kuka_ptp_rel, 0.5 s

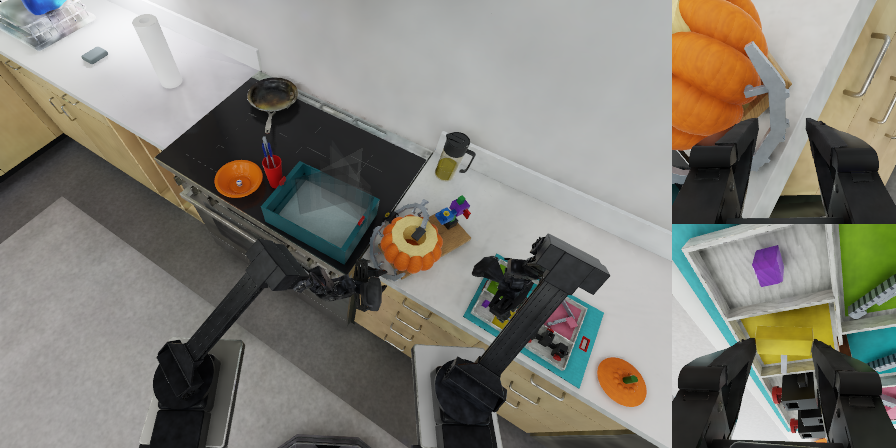R joints -34 37 29 -26 30 -52, 241 -518 37, -19 -16 -97, 67 -75 0, 44. L joints -51 54 15 18 -40 36, 328 -159 46, 37 -77 -52, -83 -3 -56, 38. Camera -99 -23 1082, 51 2 -86, 5 -100 1

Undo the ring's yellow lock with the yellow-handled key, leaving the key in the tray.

R: PTP_REL {A1 -0.22, A2 1.83, A3 -0.63, A4 -1.05, A5 -1.10, A6 0.97}
R: GRIP(0.0)
L: PTP_REL {A1 -0.52, A2 2.53, A3 -4.17, A4 -0.12, A5 1.48, A6 -0.31}
L: GRIP(33.2)
